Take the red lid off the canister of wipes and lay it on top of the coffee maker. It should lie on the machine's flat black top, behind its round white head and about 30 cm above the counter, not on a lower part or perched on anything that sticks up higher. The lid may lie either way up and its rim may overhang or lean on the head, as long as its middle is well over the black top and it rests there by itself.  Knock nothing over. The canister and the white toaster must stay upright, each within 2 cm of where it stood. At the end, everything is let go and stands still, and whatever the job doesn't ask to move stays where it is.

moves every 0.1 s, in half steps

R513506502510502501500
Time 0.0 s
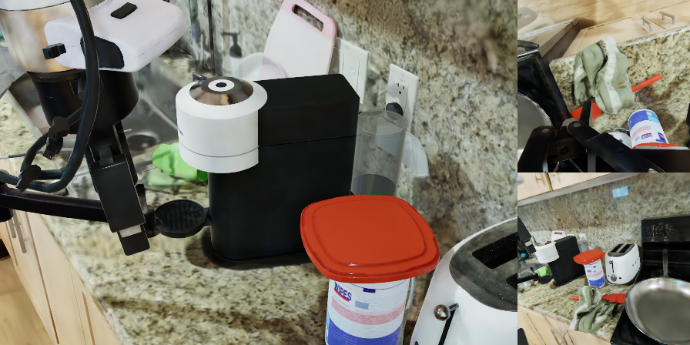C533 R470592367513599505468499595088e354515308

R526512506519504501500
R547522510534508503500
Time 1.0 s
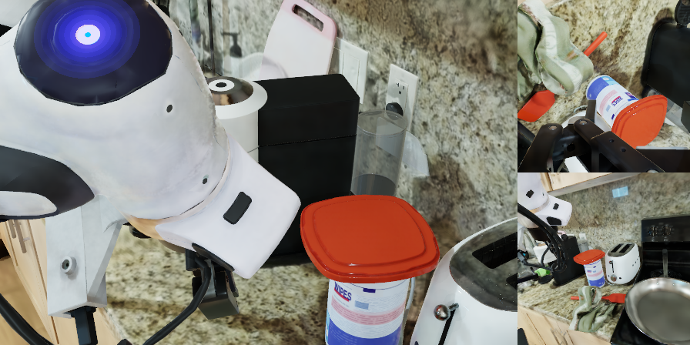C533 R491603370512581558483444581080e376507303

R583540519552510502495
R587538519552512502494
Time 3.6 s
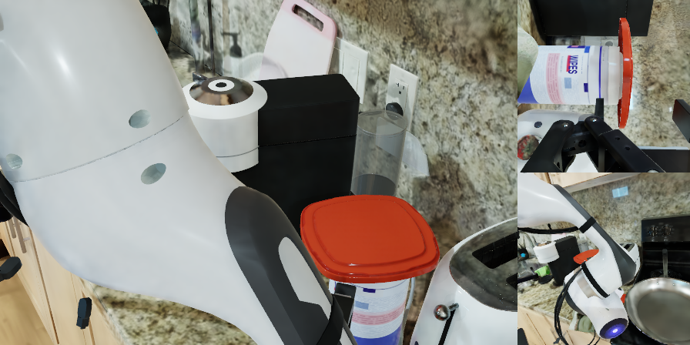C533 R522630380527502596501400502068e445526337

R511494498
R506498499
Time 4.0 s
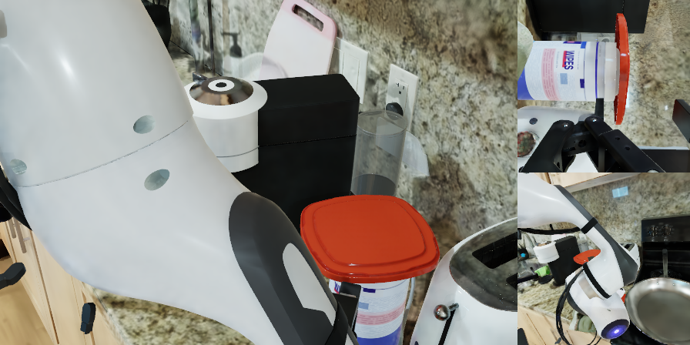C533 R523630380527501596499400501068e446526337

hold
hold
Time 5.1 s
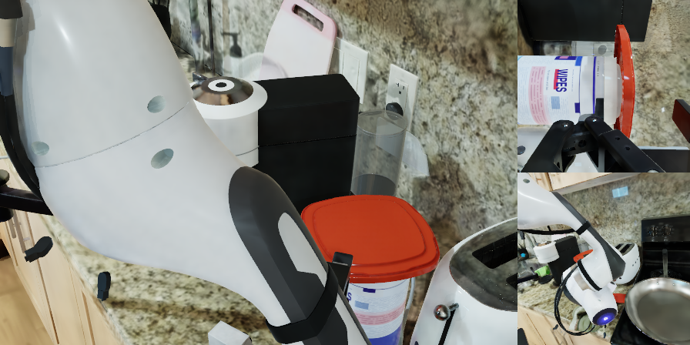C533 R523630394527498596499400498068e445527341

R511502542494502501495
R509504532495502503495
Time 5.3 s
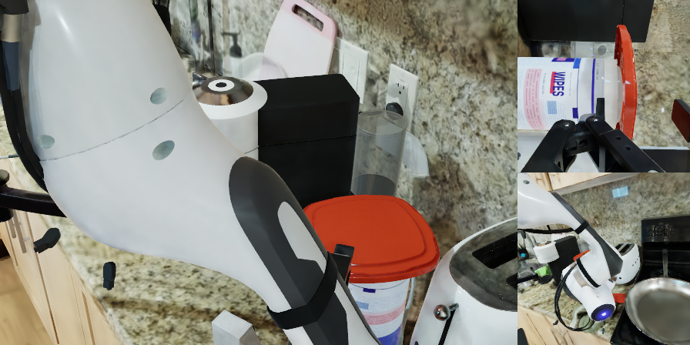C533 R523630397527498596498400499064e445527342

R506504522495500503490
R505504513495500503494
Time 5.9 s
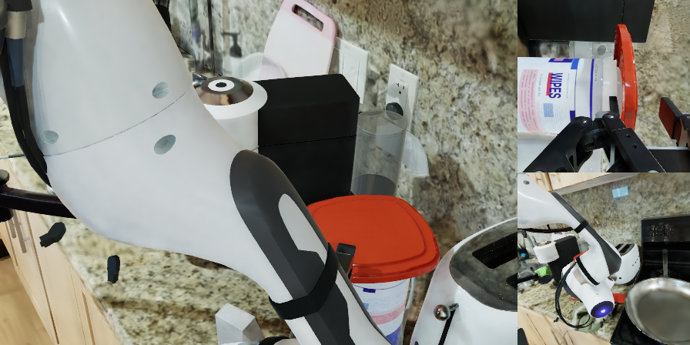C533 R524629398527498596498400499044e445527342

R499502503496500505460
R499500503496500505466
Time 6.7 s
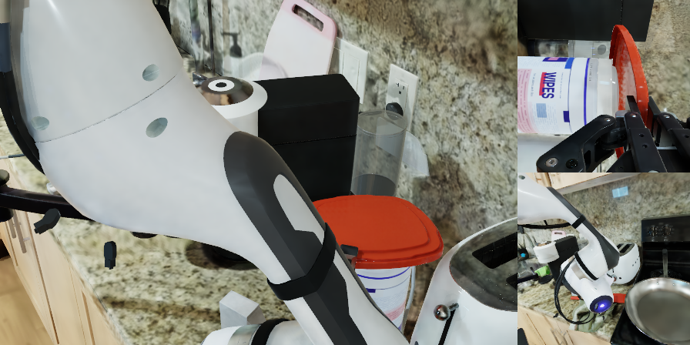C533 R525627400527500596499400500012e443525342

R492460493
R488468491
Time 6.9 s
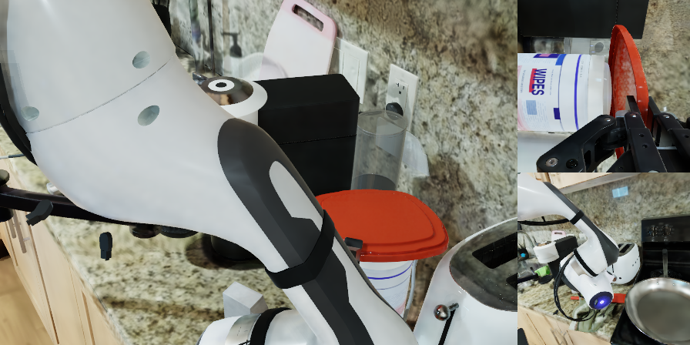C533 R526624400528500596499400500012e441524341

R483480491
R481490490
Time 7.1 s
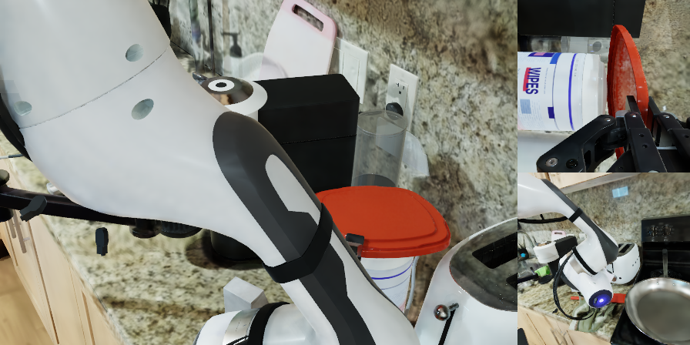C533 R526623400528500596499400500012e441523341

R481492490
R482492492
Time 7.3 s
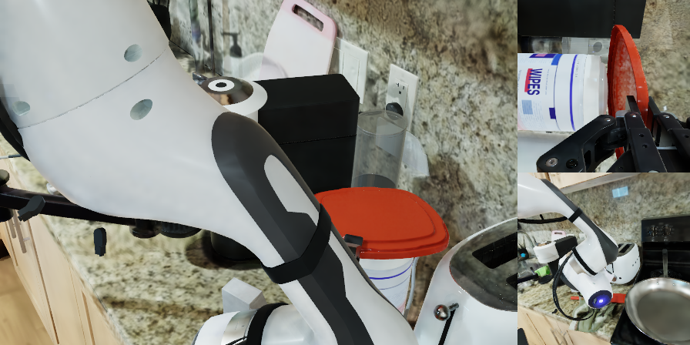C533 R526624400528500596499400500012e441523341

R484492493
R488490495
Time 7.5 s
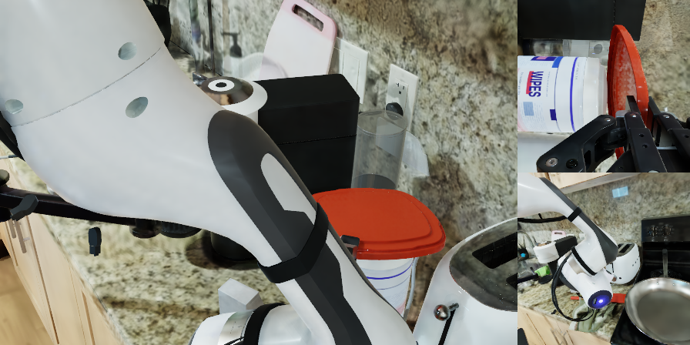C533 R525623399527501596499400501012e440522340

R492492498
R496496500
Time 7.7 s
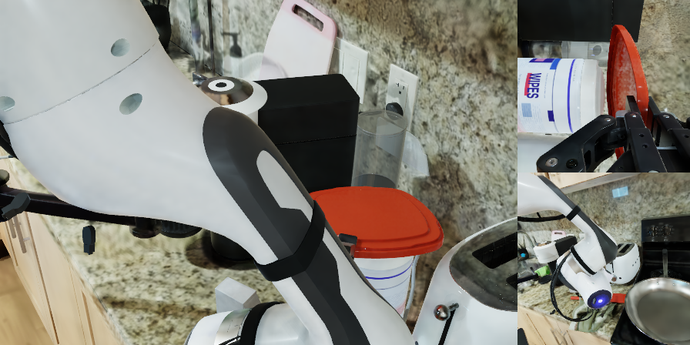C533 R524622399527500596499400501012e439522340

hold
hold
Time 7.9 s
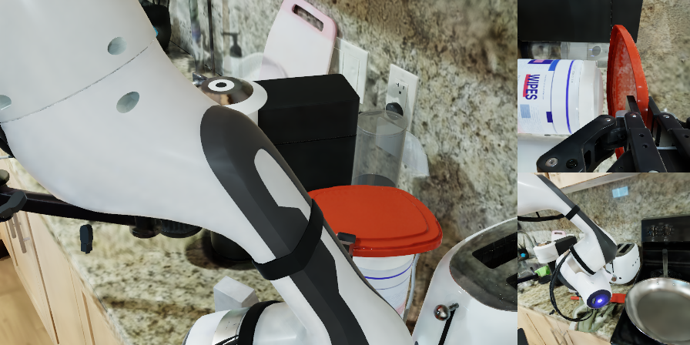C533 R524622399527500596499400500012e439521339

R503504501
R503504501
R503504501
R503504501
R503504501
R503504501
R503504501
R503504501
R503504501
R503504501
R503504501
R503502501
hold
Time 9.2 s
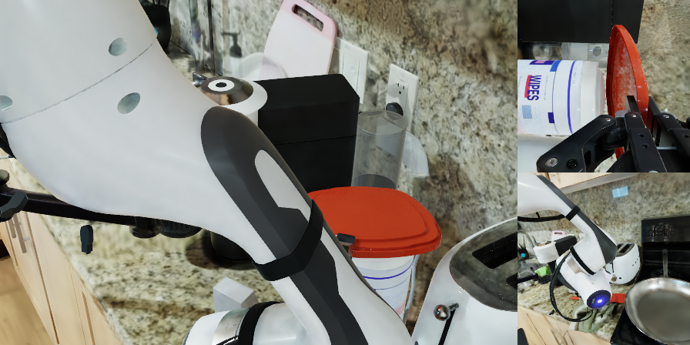C533 R524623399527501596500400501012e439522340

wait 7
R499478510
R498454520
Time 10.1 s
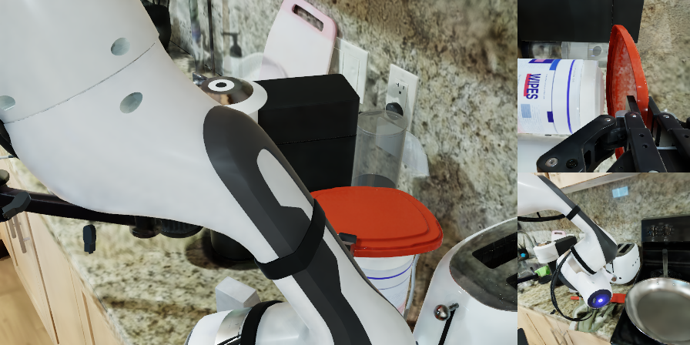C533 R524622399526500596499400501012e439522340

R490422547501496502490
R484396572
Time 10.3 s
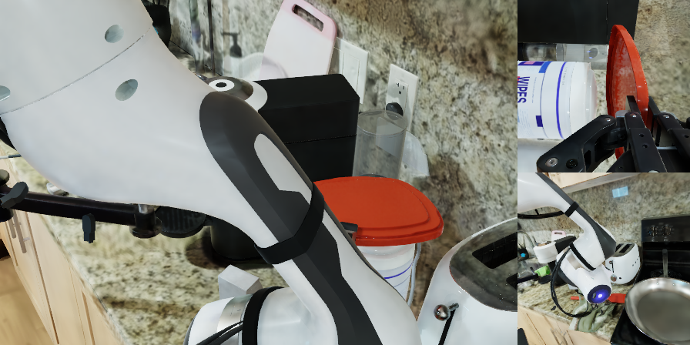C533 R524618402525500597499400500012e437520339

R477388596498496501490
R471388609498496501490
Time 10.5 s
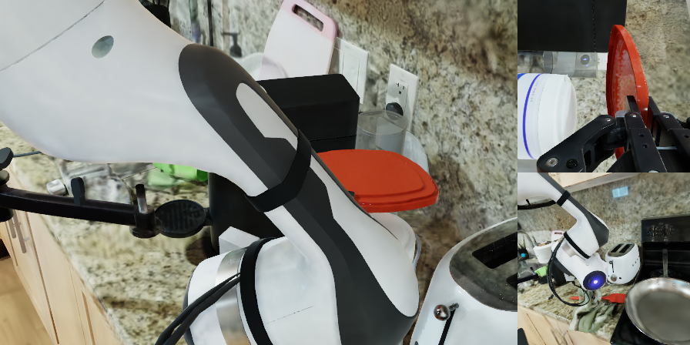C533 R523611410523500597499400501012e432517339

R471408607500496500490
R475430597
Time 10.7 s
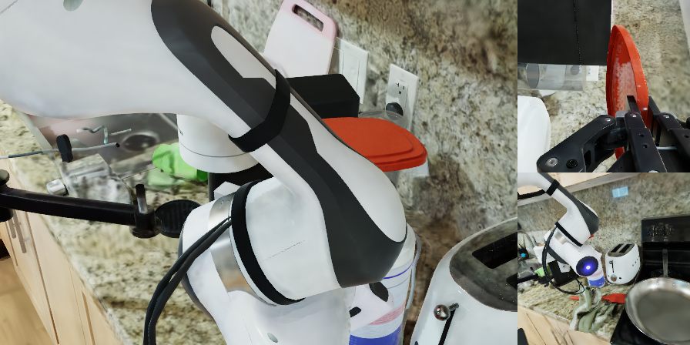C533 R521604419520500598498400501012e428515338

R479450584501500502490
R484466581
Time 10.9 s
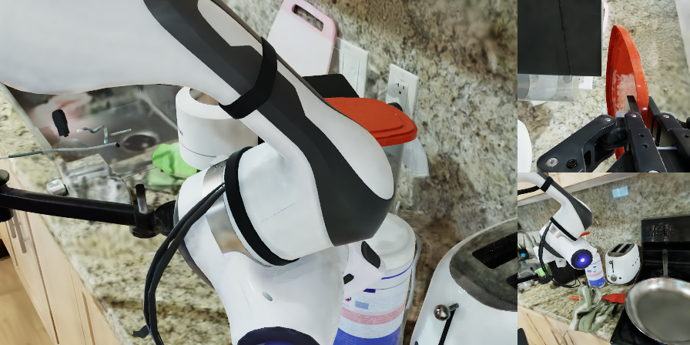C533 R519601426519500598498400501012e426514339

R485472582500502504490
R486474584499502503490
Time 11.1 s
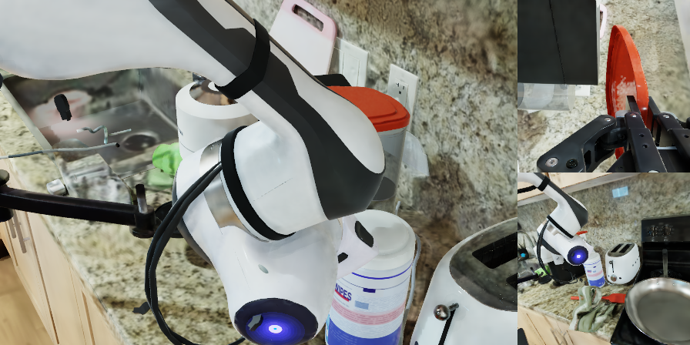C533 R518600432518500598499400501012e425514340

R485482590499500503490
R487488593
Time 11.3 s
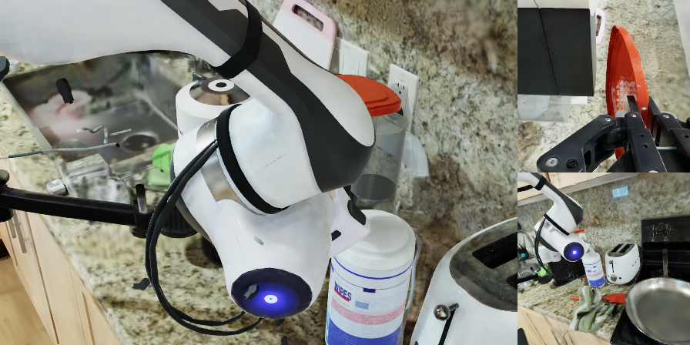C533 R516598437518500598499400501012e425514341

R490498591499500503490
R494514589
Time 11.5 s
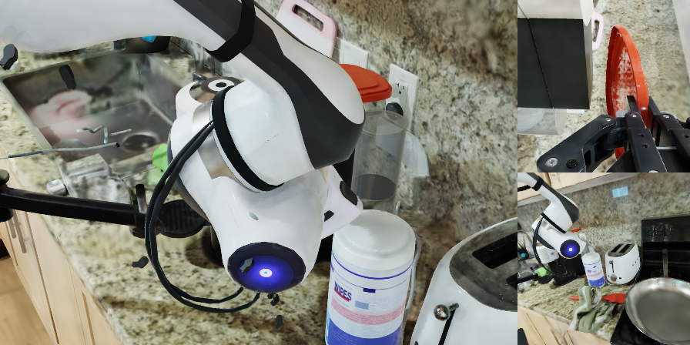C533 R514597444517500599499400501012e424514343

R496524581499500503490
R500530572
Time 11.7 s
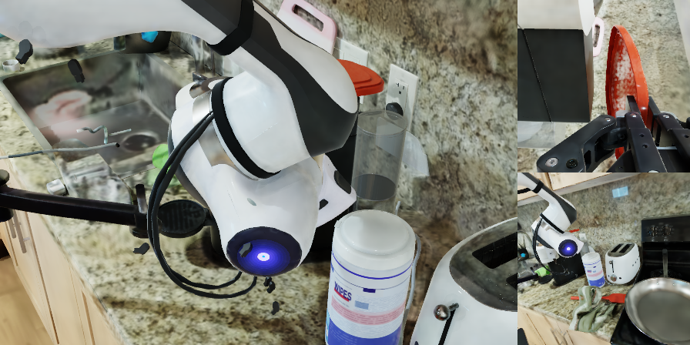C533 R513598452515500599499400501012e425516346

R503530561
R507522544
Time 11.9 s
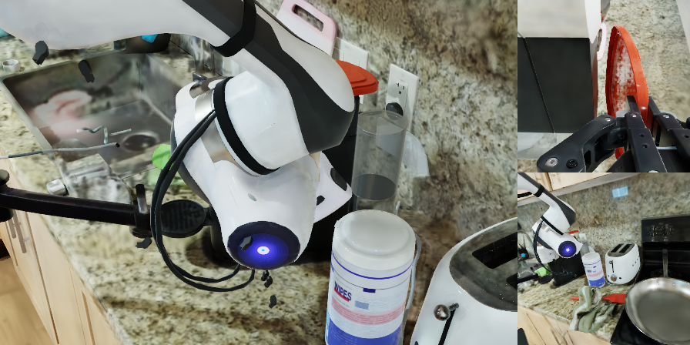C533 R512600456515501599500400501012e426518349

R507520535
R507518528
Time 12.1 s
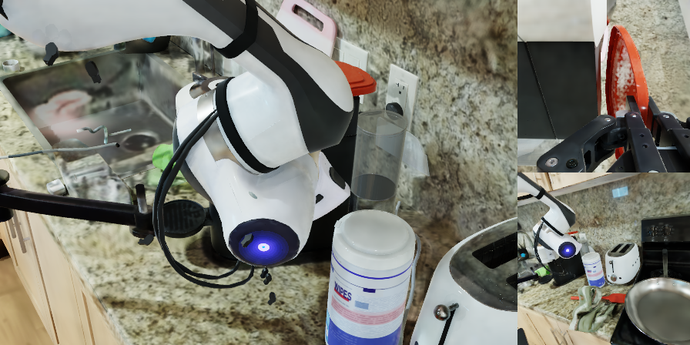C533 R512602458514501599501400500012e427519350

R507518524
R505518520
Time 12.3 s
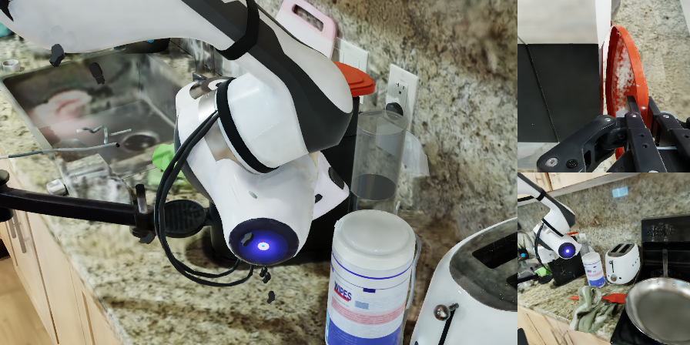C533 R512602460514501599501400500012e427519351

R505518520
R504516519
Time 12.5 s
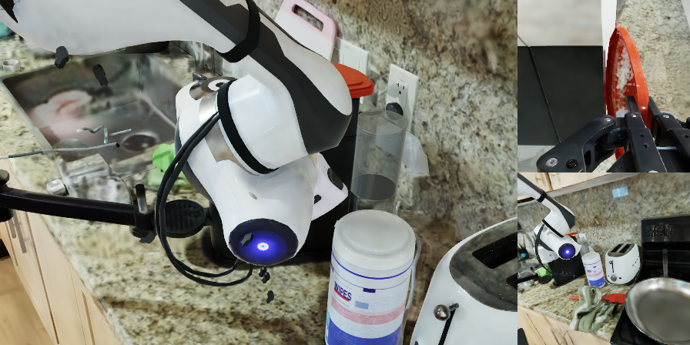C533 R512603461514501599501400500012e428520352

R504516519
R505514516
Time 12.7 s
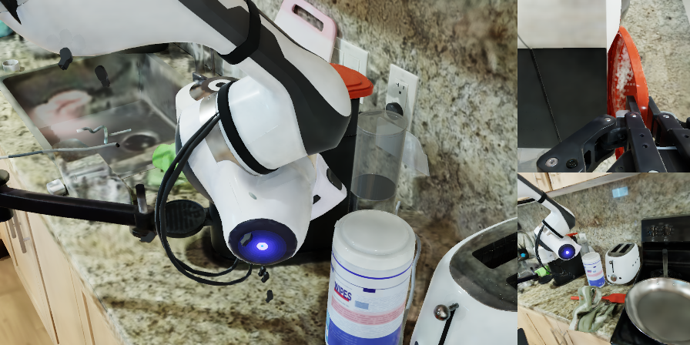C533 R512604462514501599502400500012e428521353

R504512511
R505508509
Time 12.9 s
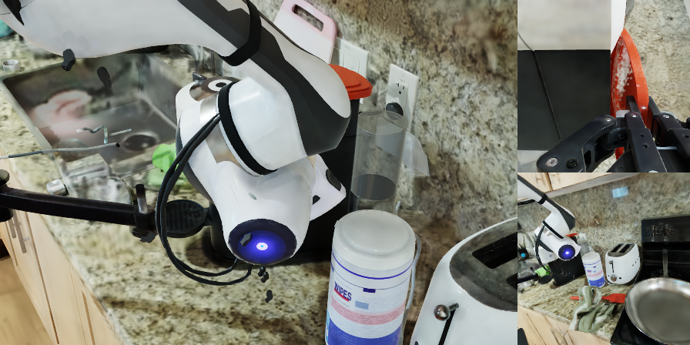C533 R512605463514501599502400500012e429521354

R506504506
R506502503
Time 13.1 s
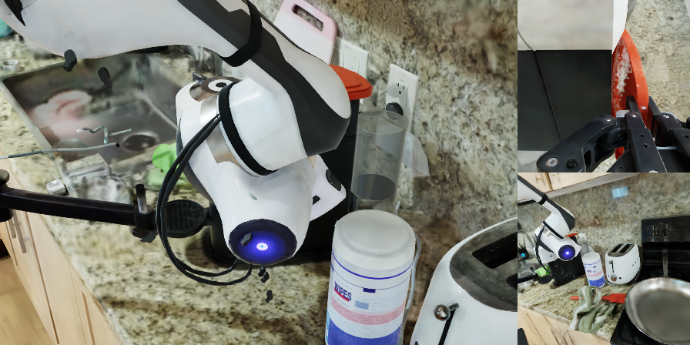C533 R512605463514501599502400500012e429521354

R506502503
R504504502
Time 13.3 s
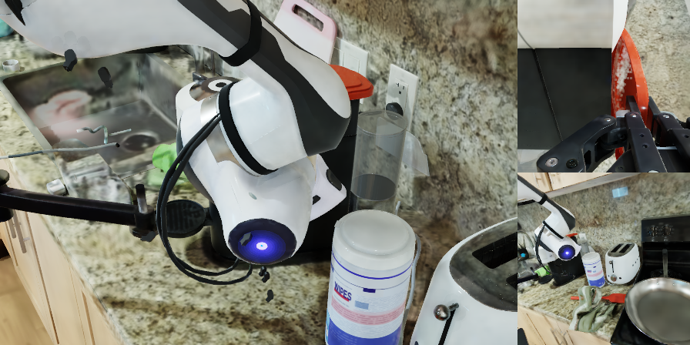C533 R512605463515501599501400501012e429521354

R502504503
hold
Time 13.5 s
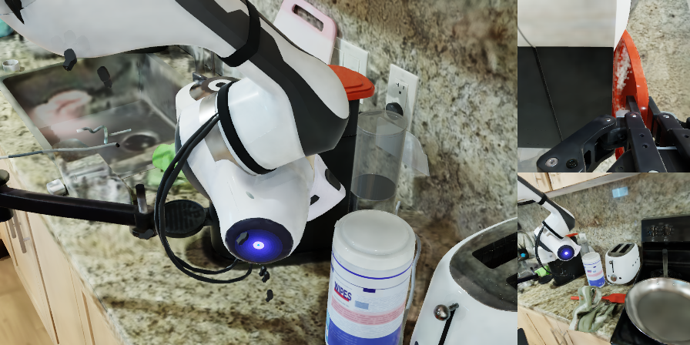C533 R512605463516501599500400501012e429521354

hold
hold
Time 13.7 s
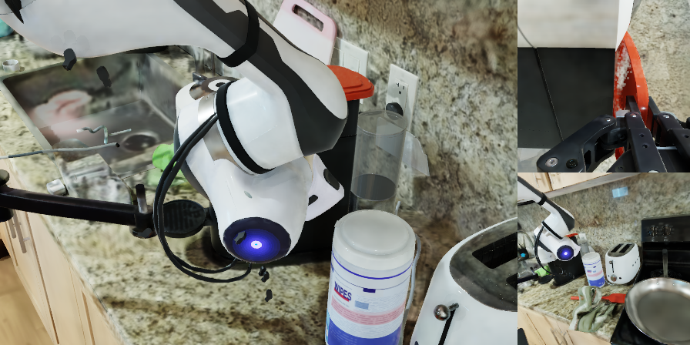C533 R512606464517501599500400501012e429521354

hold
hold
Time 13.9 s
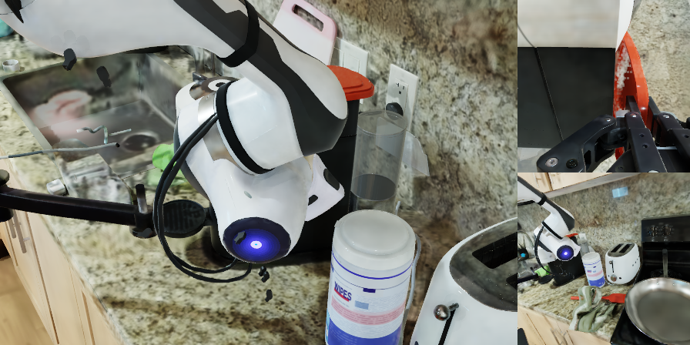C533 R512606464517501599500400501012e429521354

R502504499500498500523
R502510499500498500523
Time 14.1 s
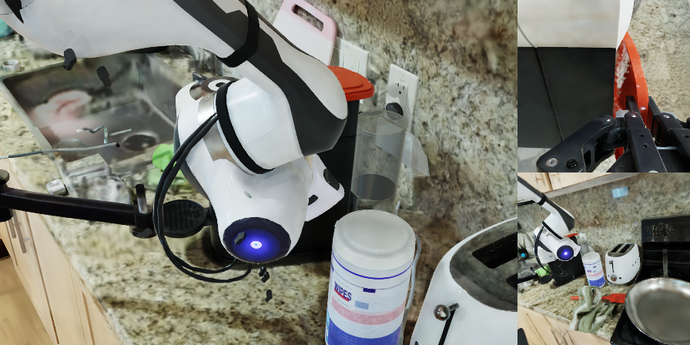C533 R512606464517501599500400501017e429522354

R502514499500498500540
R501516497502498499531
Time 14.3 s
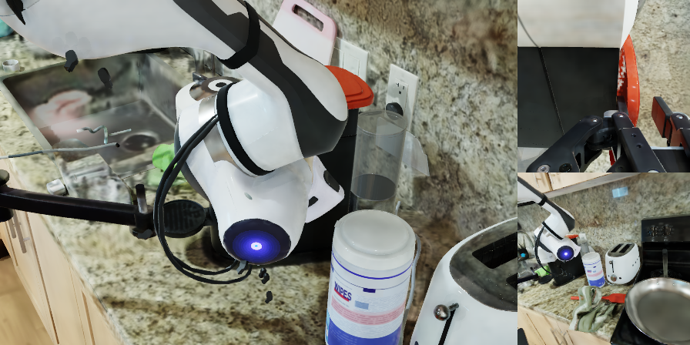C533 R512607464517501599500400502035e429522355

R500516496502498499534
R500516496503498501525
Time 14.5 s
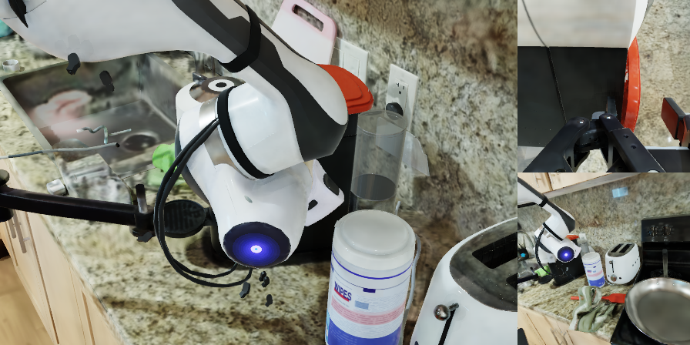C533 R512608463517502599500400502053e429522355

R499510482503498501516
R497506471504498500507
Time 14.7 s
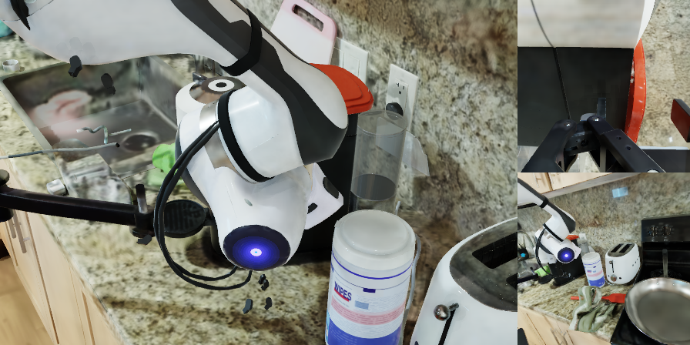C533 R512610463517502599500400502065e430523355

R492496447
R487490425
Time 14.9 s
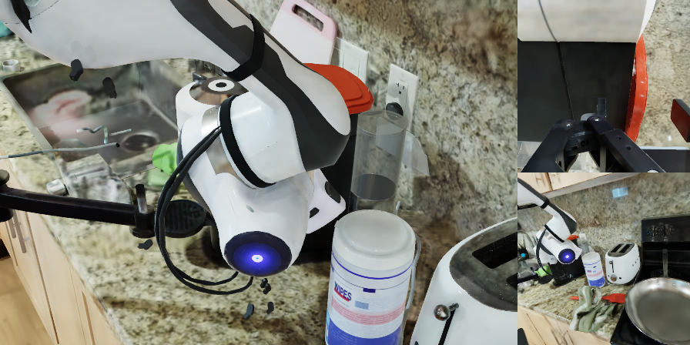C533 R513610462517502599500400502065e430523355

R482490432
R473476430
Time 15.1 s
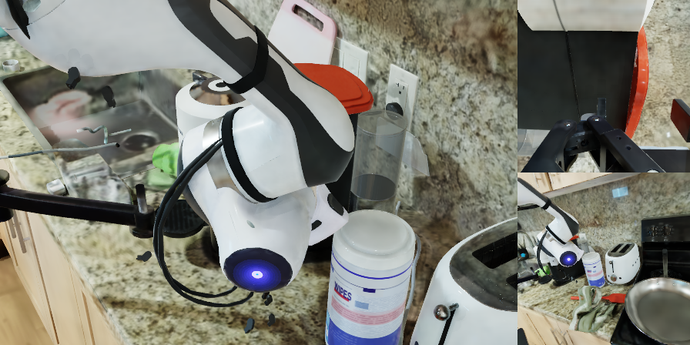C533 R514611458518501598500400501065e430522354

R468468436
R465464439500494500500
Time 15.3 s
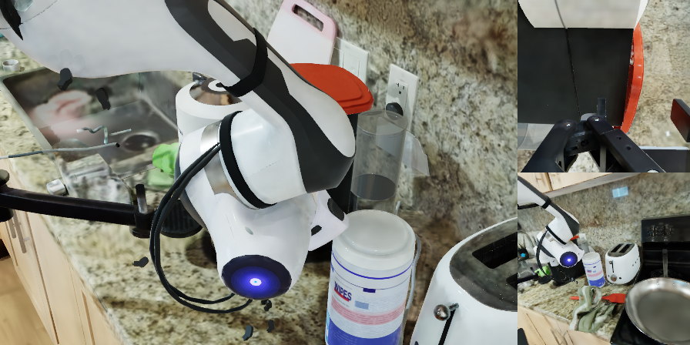C533 R514610454519501598500400501065e430521352

R465464444500494500500
R464456442501494502500
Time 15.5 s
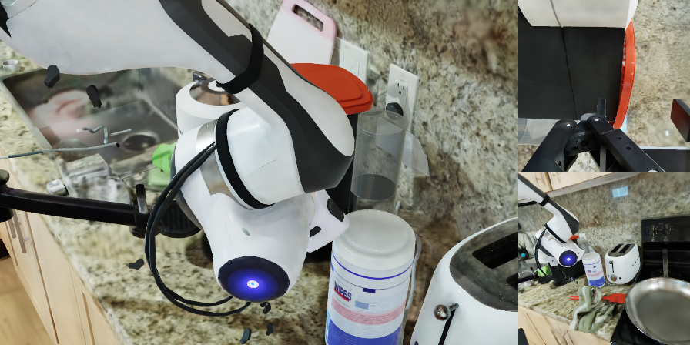C533 R513608451519501598499400501065e428519349

R464446442501494502500
R467454450501494502500
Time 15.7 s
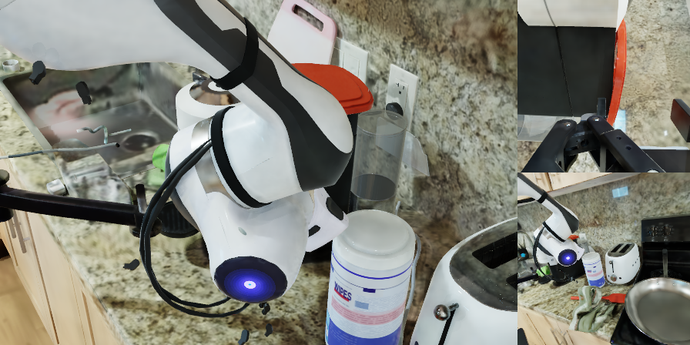C533 R513606449519501598498400501065e427518348

R469466462502494503500
R470480471500492504500
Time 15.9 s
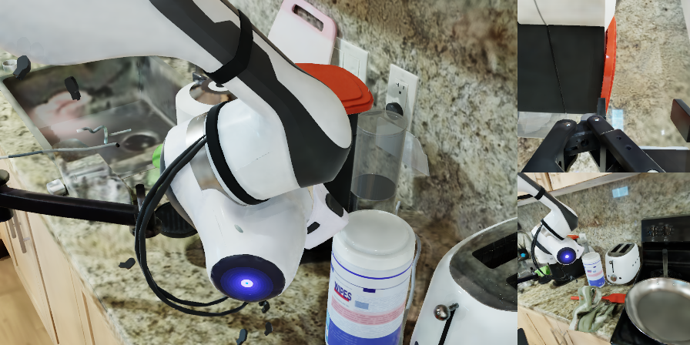C533 R512603447519500598498400501065e426516345

R472490479500492504500
R476494482500492504500
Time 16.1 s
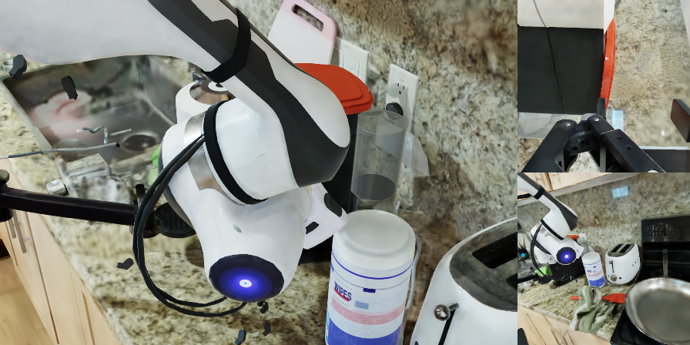C533 R512603446519501598498400501065e425515345

R478492482500494504500
R481490483503494505500
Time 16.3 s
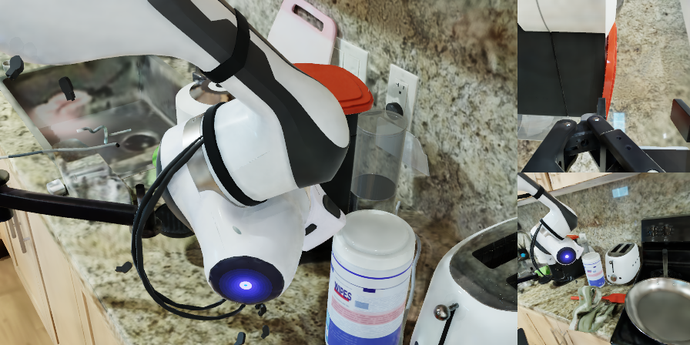C533 R510603445517501599498400501065e425515344

R486488487
R492490493
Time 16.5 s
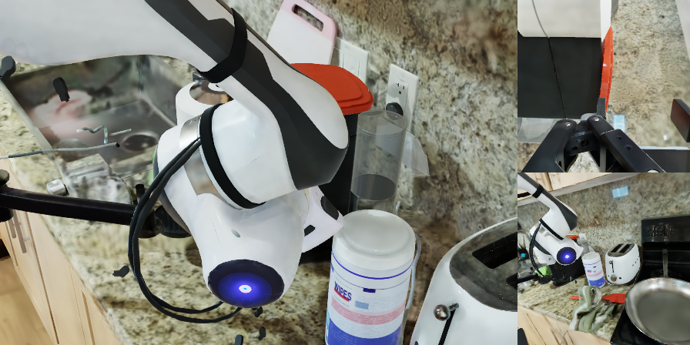C533 R510602444516501599499400501065e424515343

R496496498
hold
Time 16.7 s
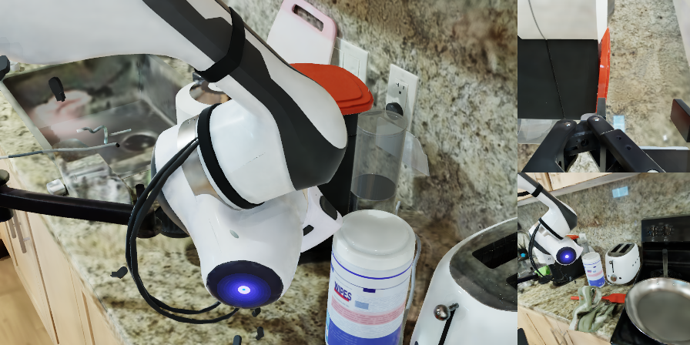C533 R509601444516500599500400500065e424514343

R502502503
R502504503
R504504502
R504504502
R504504502
R504504502
R504504502
R504504502
R504504502
R504504502
R504504502
